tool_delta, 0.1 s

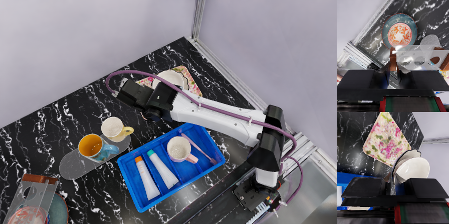R -28 580 319, -9 75 66, 41 -57 71, 10. L -403 535 -123, -34 94 2, 10 1 99, 19. Camera 757, 0 91 42, 100 0 0

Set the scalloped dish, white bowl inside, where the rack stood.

R516473463508512496490 L500500500500500500481
